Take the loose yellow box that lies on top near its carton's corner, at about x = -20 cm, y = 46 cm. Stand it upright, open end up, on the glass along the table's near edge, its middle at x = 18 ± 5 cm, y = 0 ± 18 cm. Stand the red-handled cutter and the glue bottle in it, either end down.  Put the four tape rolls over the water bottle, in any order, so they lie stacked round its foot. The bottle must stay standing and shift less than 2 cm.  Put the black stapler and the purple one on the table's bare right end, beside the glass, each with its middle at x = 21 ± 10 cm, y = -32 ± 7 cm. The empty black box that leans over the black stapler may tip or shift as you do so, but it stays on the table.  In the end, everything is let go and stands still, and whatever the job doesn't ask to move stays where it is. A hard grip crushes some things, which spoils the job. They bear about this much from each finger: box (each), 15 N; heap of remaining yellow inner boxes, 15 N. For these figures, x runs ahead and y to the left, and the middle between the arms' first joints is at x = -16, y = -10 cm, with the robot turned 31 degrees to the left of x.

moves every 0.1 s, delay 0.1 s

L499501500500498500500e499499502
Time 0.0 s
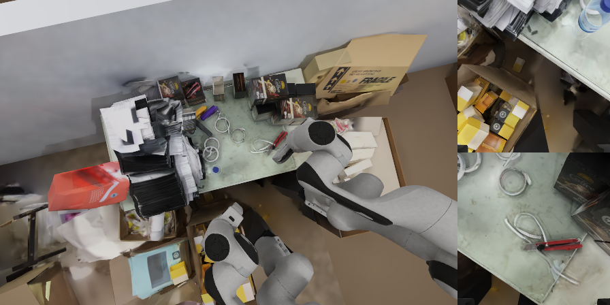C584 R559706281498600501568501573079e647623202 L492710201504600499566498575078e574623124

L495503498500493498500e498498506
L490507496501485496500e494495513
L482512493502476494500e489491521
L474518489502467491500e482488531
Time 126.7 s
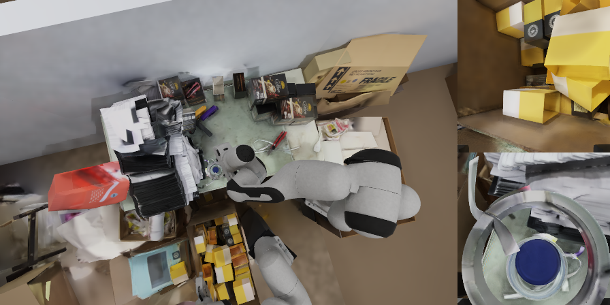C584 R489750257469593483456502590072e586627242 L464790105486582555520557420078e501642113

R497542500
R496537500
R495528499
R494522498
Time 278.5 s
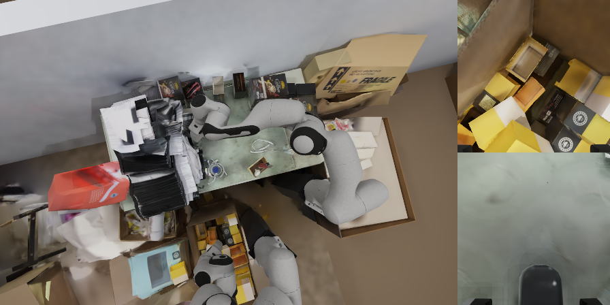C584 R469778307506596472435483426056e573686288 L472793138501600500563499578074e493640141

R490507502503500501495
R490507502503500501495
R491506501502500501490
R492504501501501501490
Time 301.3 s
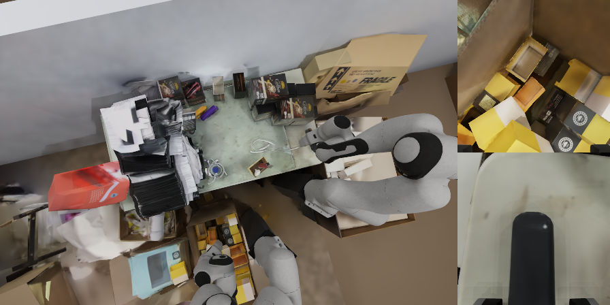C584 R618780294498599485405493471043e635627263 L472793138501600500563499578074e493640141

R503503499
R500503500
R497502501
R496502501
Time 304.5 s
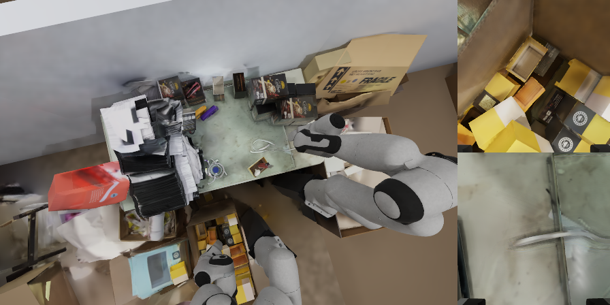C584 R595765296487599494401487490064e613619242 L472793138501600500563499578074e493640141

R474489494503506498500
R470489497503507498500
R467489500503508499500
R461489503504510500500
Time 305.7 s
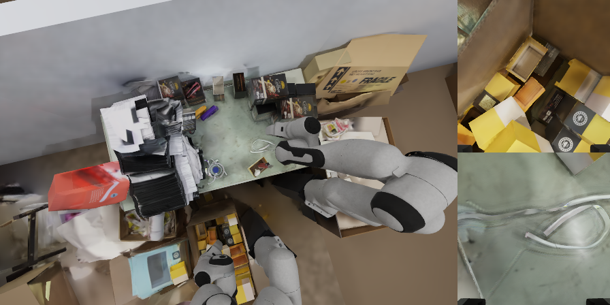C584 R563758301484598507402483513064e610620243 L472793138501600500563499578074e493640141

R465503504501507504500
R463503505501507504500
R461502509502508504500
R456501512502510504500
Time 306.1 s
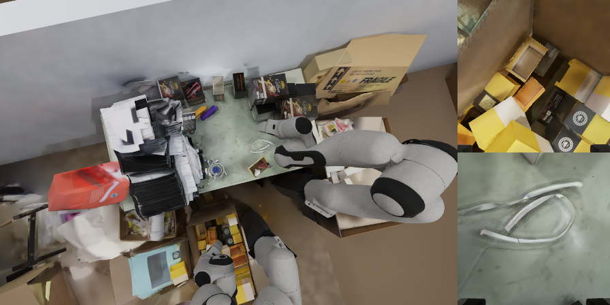C584 R552758304480597511405478521064e610622250 L472793138501600500563499578074e493640141

R465501509501507503500
R463501509502507503500
R460501512503508504500
R455501515503509504500
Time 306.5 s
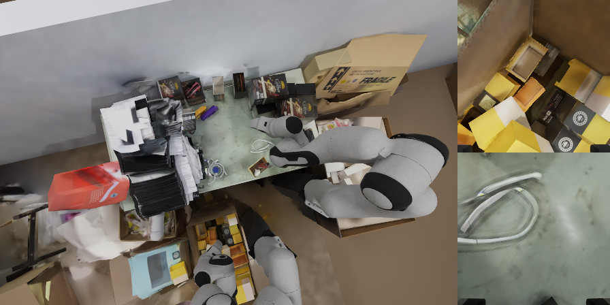C584 R542758307478596514408474530064e604624254 L472793138501600500563499578074e493640141

R463501510502506503500
R461501512502506504500
R460501515503507504500
R455500518504509505500
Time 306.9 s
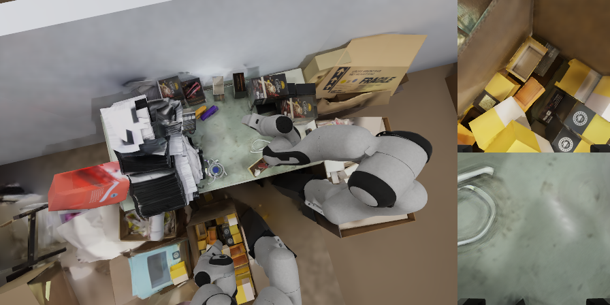C584 R531758311476595518412471537064e597627255 L472793138501600500563499578074e493640141

R463501514503506504500
R460500514503507504500
R459500517503508504500
R454498521504509505500
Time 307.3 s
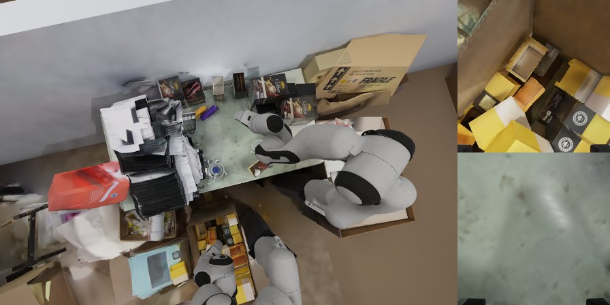C584 R521758315474594522416467543064e590630256 L472793138501600500563499578074e493640141

R462499516503507504500
R461499518503507505500
R460498521503508505500
R456497525503510506500
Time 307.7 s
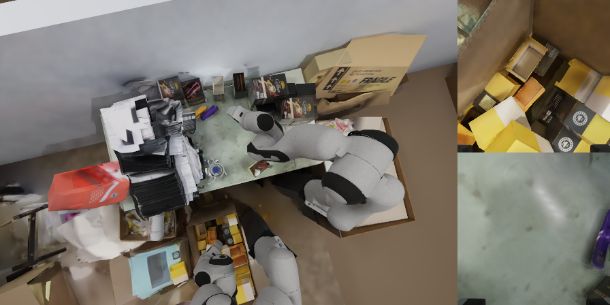C584 R511757320472592527421462549064e583634257 L472793138501600500563499578074e493640141

R464497519502508505500
R462497521502508505500
R461497524502508506500
R457495529502510506500
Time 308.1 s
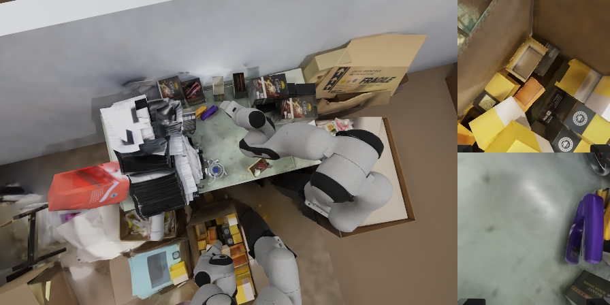C584 R501757327470590531427457554064e577638257 L472793138501600500563499578074e493640141

R465496522502507505500
R465497523502508505500
R466497522501508505500
R466495523501508505500
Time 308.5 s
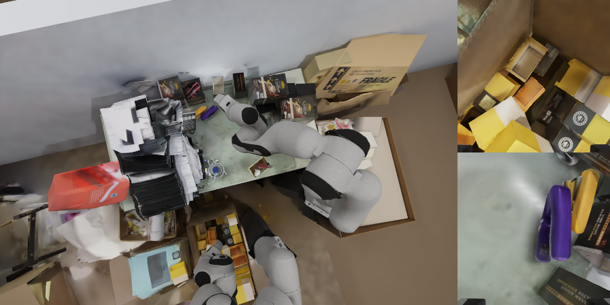C584 R492756334467588536434452558064e572644259 L472793138501600500563499578074e493640141

R468495521501507504500
R474496516500505503500
R478496513500504502500
R481496511500504502500
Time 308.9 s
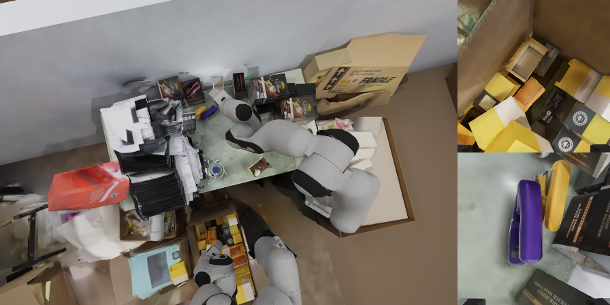C584 R486755339466586538439449561064e568648260 L472793138501600500563499578074e493640141

R483495510500504502500
R484495508500504502500
R485495507500503501500
R485495506500503501500
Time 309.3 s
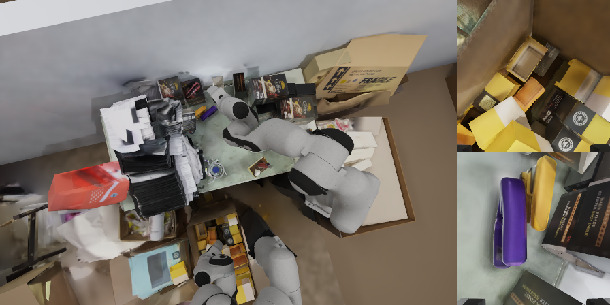C584 R483755342466585540442447562064e566650260 L472793138501600500563499578074e493640141

R485495506500503501500
R487495505500503501500
R490496503
R492496502
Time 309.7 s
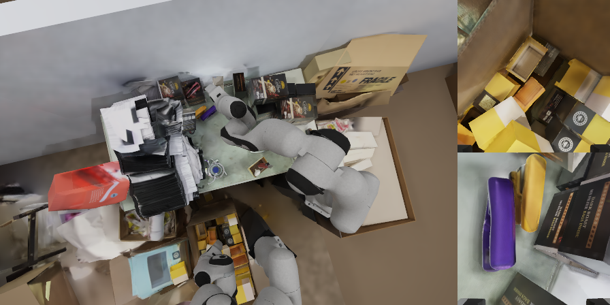C584 R481755344465584541444446563064e565652260 L472793138501600500563499578074e493640141

R493496500
R494496500
R494496499
R495496499
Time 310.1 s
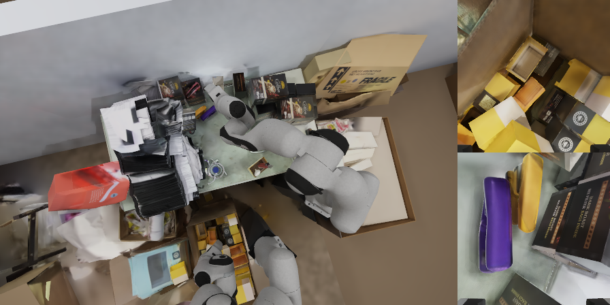C584 R480755344466584541444446563064e565652260 L472793138501600500563499578074e493640141

R497497499
hold
hold
hold
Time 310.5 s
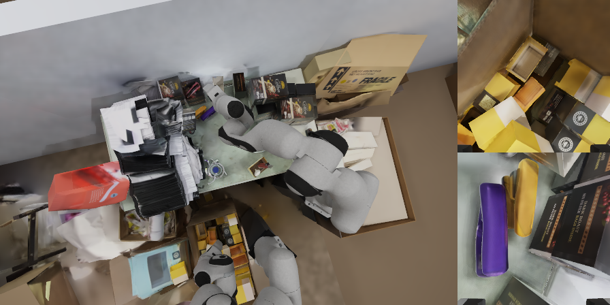C584 R479754344466585541444447564064e564653259 L472793138501600500563499578074e493640141

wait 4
R498512497
R495524495500499500500
R492534493
R489537494
R489528496
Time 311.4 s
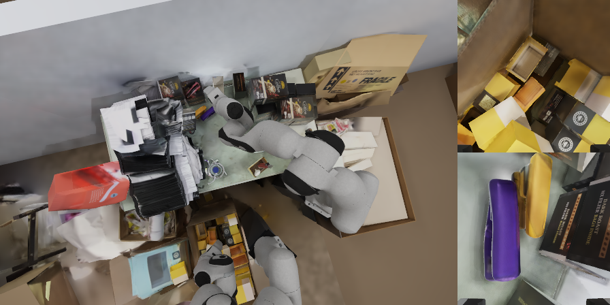C584 R479760342468586540443449564064e562655260 L472793138501600500563499578074e493640141

R490524499501499503500
R491519501501499503500
R492514502501499503500
R493513503501499503500
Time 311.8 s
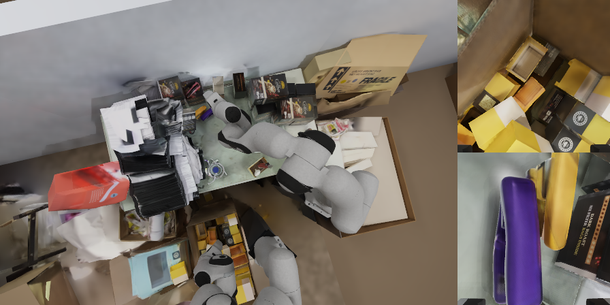C584 R478769341468586540442449564064e559661261 L472793138501600500563499578074e493640141

R494511504501499503500
R495510504501500503500
R495510504501500504500
R495507503501500504500
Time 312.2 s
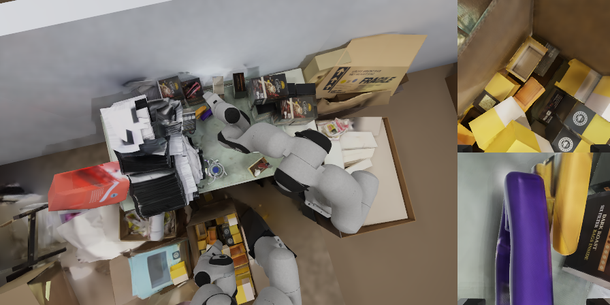C584 R477772341468586540442449564064e558664261 L472793138501600500563499578074e493640141

R495507503501500503500
R496507503501500503500
R496506503501499503500
R496504503501499503500
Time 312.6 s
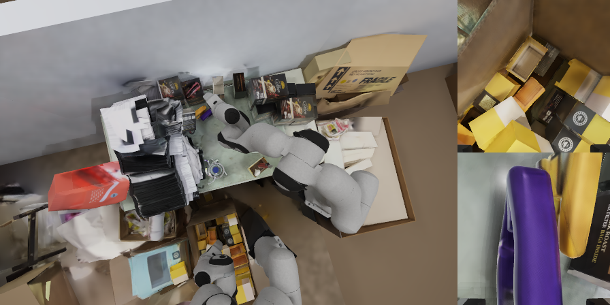C584 R477774341468586540442449564064e557666262 L472793138501600500563499578074e493640141

R496502503500500503500
R496500502500500503500
R496499502500499503500
R497499502500499503500
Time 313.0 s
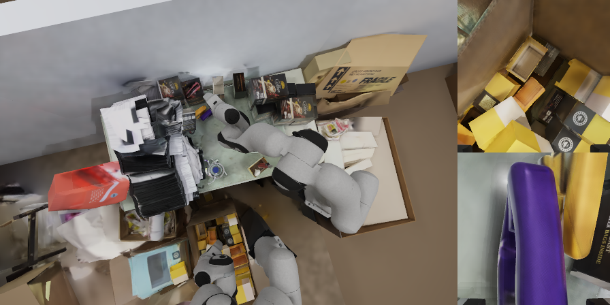C584 R477775342468586540443449564064e557667262 L472793138501600500563499578074e493640141

R497499502501499503500
R498499502
hold
hold
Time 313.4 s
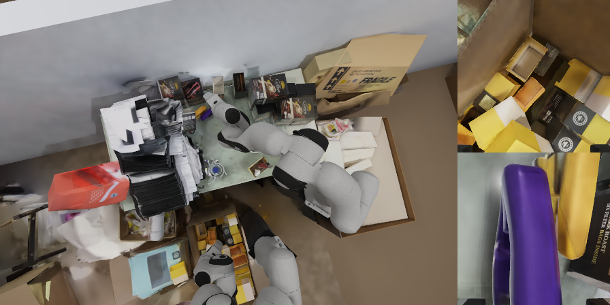C584 R476775342466585540444447564064e558667263 L472793138501600500563499578074e493640141

hold
hold
hold
R500500500500500500495
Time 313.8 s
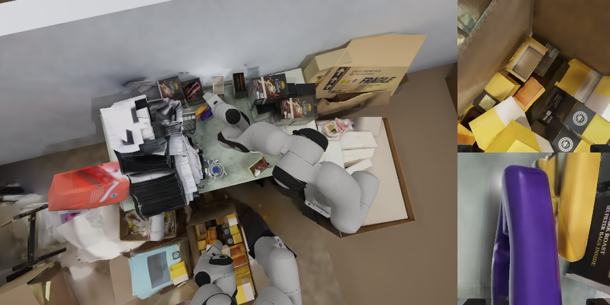C584 R476775342465584540444446563064e558667263 L472793138501600500563499578074e493640141

R500500500500500500495
R500500500500500500490
R500500500500500500490
R500500500500500500495
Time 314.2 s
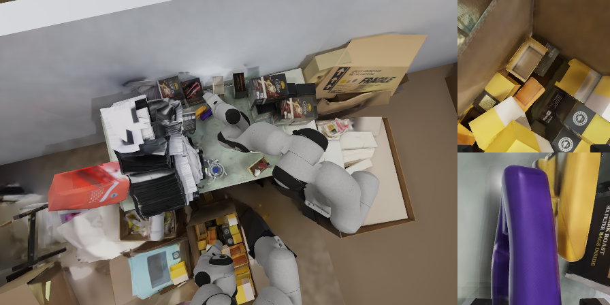C584 R476775342465584540444446563040e558667263 L472793138501600500563499578074e493640141

R500500500500500500490
R500500500500500500490
R500500500500500500490
R500500500500500500490
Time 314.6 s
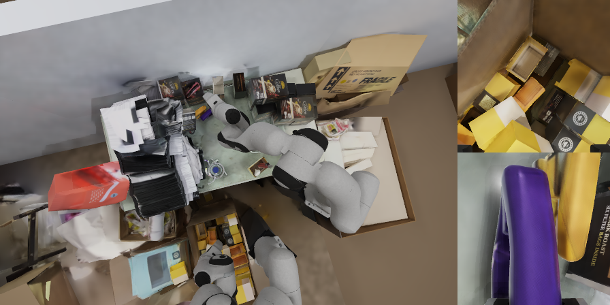C584 R476775342465584540444446563033e558667263 L472793138501600500563499578074e493640141

R500500500500500500490
R500500500500500500490
R500500500500500500495
R500500500500500500495
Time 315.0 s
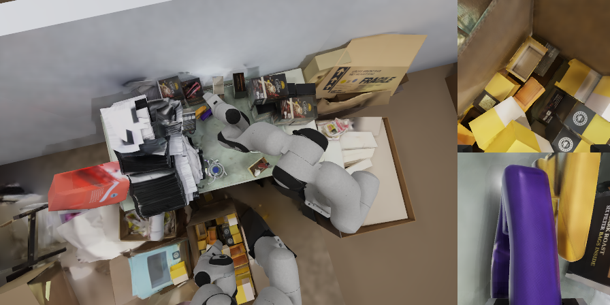C584 R476775342465584540444446563030e558667263 L472793138501600500563499578074e493640141

R500500500500500500495
R500500500500500500505
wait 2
R502491498
R504481496
R506469492
R509458488
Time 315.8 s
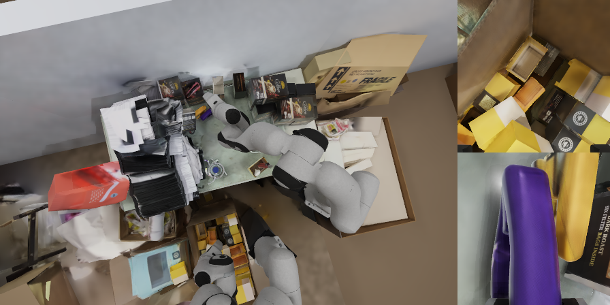C584 R475774342464584541444446562030e558665263 L472793138501600500563499578074e493640141

R516448478496503498500
R524443469493505497500
R533445460487510495500
R539448454482515494500
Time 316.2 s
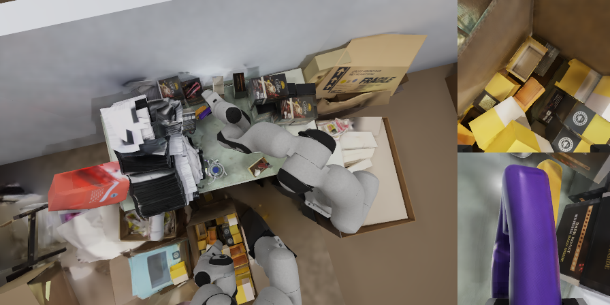C584 R476761339465585539445447565030e562656259 L472793138501600500563499578074e493640141

R544453450478519494500
R546456448477521494500
R550458446478522495500
R554459446479524495500
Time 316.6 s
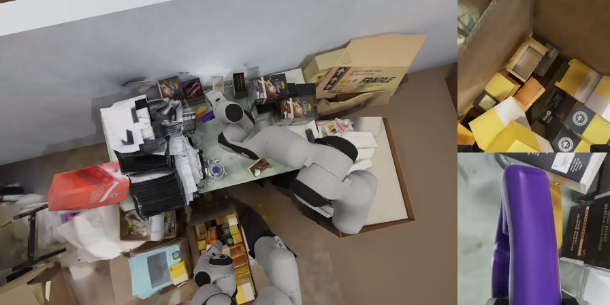C584 R484750328475593528455463582030e569642251 L472793138501600500563499578074e493640141

R555463449482524496500
R555467451485523496500
R551472456488521496500
R551475458491520496500
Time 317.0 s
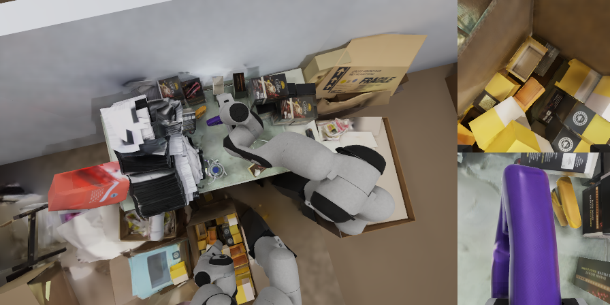C584 R495740318483597520473476593030e579632244 L472793138501600500563499578074e493640141

R552476460492520496500
R551478462493520496500
R552477461494520496500
R554477461495521496500
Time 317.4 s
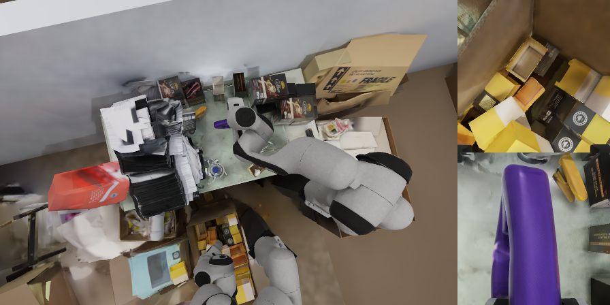C584 R505735312491598519490480597030e589625239 L472793138501600500563499578074e493640141

R552479462496520496500
R553480462496520496500
R554480462497520496500
R552482464497519497500
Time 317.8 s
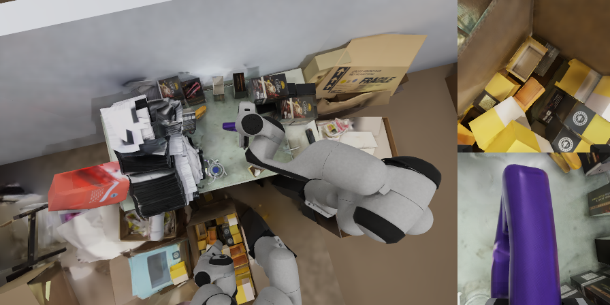C584 R517729305499598521508479598030e601620236 L472793138501600500563499578074e493640141

R553482464498520497500
R554482463498520497500
R551483464498519497500
R552483464499519497500
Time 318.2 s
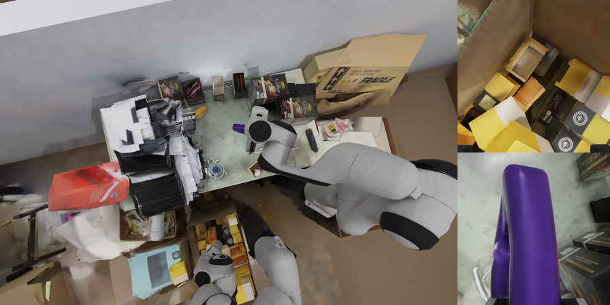C584 R527725300506598521523478595030e612618235 L472793138501600500563499578074e493640141

R553483465499520496500
R551485467499519496500
R553488468500520496500
R556491469501521496500
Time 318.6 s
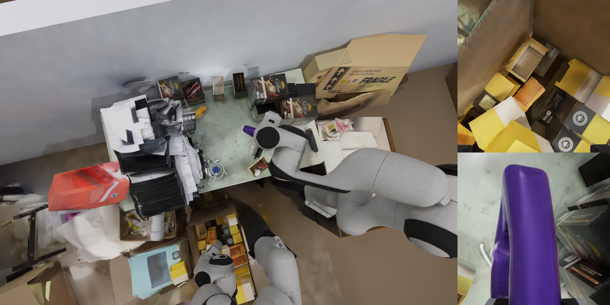C584 R540720293515597520542475588030e626617231 L472793138501600500563499578074e493640141

R550494472501518496500
R552499474501519496500
R555503475502520495500
R548505479502517496500
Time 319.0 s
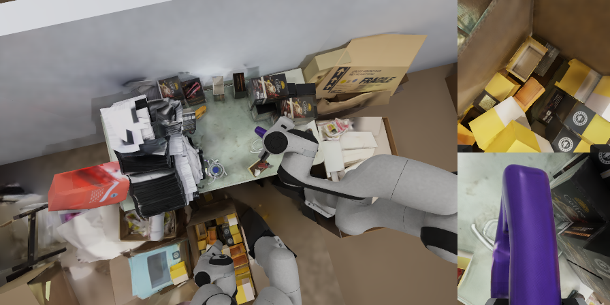C584 R552719289523595518556471577030e634617227 L472793138501600500563499578074e493640141

R549511481503518496500
R551515483503519496500
R546516484503517496500
R546521487503517495500
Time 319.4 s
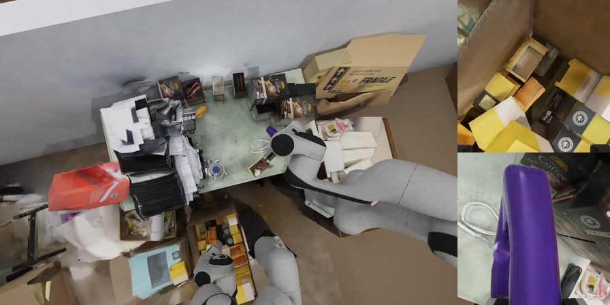C584 R562722287529594517567467567030e638618224 L472793138501600500563499578074e493640141

R545525490503518495500
R545528492503518495500
R544532494504517495500
R541536496504517495500
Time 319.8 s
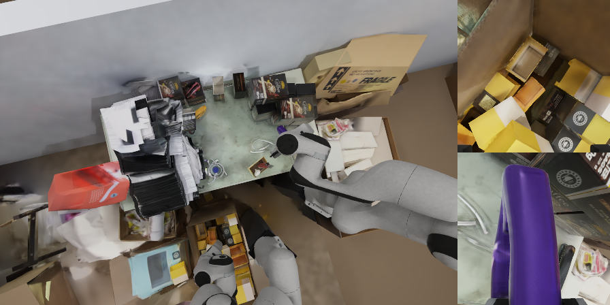C584 R575729287538591515576460551030e638618222 L472793138501600500563499578074e493640141

R539540497504517495500
R529533496503513496500
R528534497503513496500
R529536498503514496500
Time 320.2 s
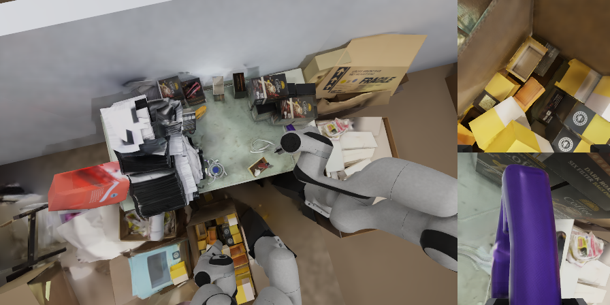C584 R583736289542590513581456540030e635617222 L472793138501600500563499578074e493640141

R533539499504516495500
R528533497502513496500
R529535497502513496500
R530536498503514496500
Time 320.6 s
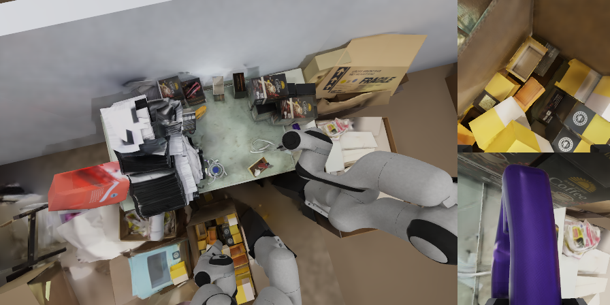C584 R591746291548587511583451526030e627616227 L472793138501600500563499578074e493640141

R527532497502512496500
R526534496502511496500
R524535496501510497500
R522538496501509498500
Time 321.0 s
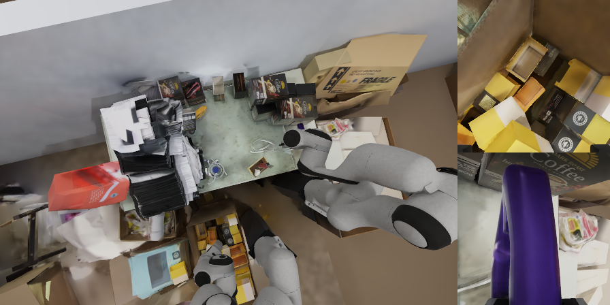C584 R598754292551585509584448516030e619617234 L472793138501600500563499578074e493640141

R520541496500508498500
R515531496500506498500
R512529496500504498500
R509527498500503498500
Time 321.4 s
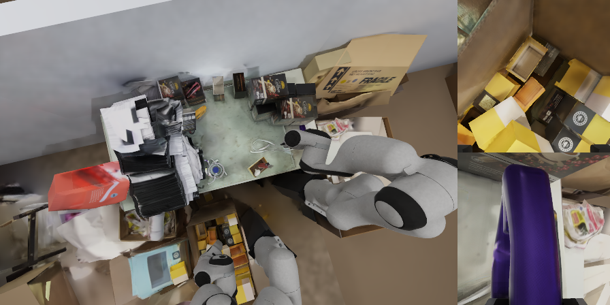C584 R602764292552585507584447511030e612619242 L472793138501600500563499578074e493640141

R509526498
R508520497
R508518497
R507515497
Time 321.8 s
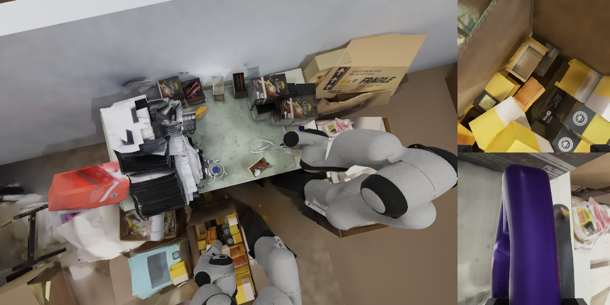C584 R603770292553585506584447511030e606621248 L472793138501600500563499578074e493640141

R506514497
R506512497
R506511497
R506511497
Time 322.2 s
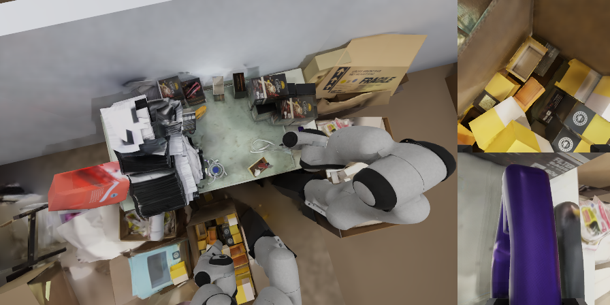C584 R603773292553585506584447511030e604623251 L472793138501600500563499578074e493640141

R506512497
R506510497
R506507496
R506504496
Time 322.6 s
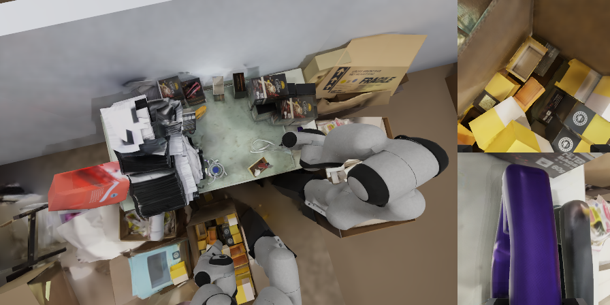C584 R603776292553585506584447511030e601625254 L472793138501600500563499578074e493640141

R505502496
R505501497
R505501496
R505501496
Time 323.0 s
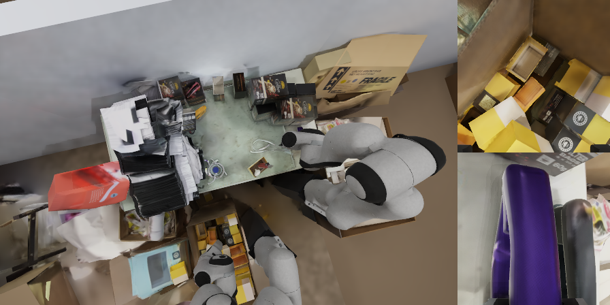C584 R604776292553584506584446511030e601625255 L472793138501600500563499578074e493640141

R503501496
R502500496
R500500496
R500499497
